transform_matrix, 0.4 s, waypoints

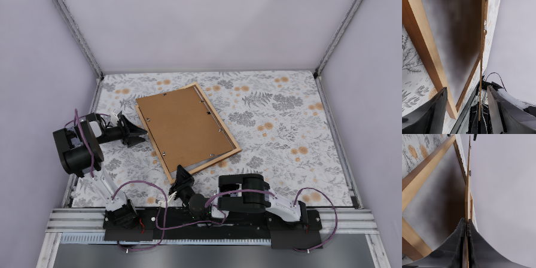R 178 127 79, 78 62 1, 14 -20 97, 3. L 333 287 75, 44 -82 -36, 14 -34 93, 51. Camera -158 19 959, 49 2 -87, 1 -100 -2
right matrix: -0.606 0.142 0.782 0.178 0.757 -0.197 0.623 0.127 0.243 0.970 0.012 0.079; gripper: 0.003
left matrix: 0.885 0.142 0.444 0.333 0.465 -0.337 -0.819 0.287 0.033 0.931 -0.364 0.075; gripper: 0.051

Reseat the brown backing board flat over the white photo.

right matrix: -0.607 0.141 0.782 0.178 0.763 -0.173 0.623 0.125 0.223 0.975 -0.002 0.075; gripper: 0.000
left matrix: 0.888 0.147 0.436 0.326 0.460 -0.266 -0.847 0.278 -0.009 0.953 -0.303 0.082; gripper: 0.052
